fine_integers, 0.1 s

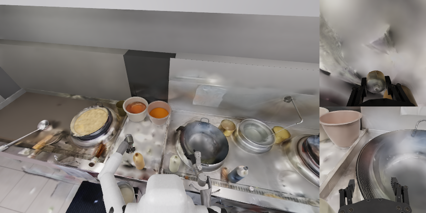R 468 -221 242, 95 16 -26, 17 -99 1, 72. L 518 335 88, 4 10 -99, 33 -94 -8, 36. Camera -52 33 1324, 70 2 -71, 3 -100 0
46771,-22113,24201,-24089,-2109,-18547,7240,51800,33470,8848,-30059,-5127,-896,3622

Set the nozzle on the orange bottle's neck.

46771,-22113,24201,-24089,-2109,-18547,7240,53454,32453,12910,-29746,-2960,-1990,0
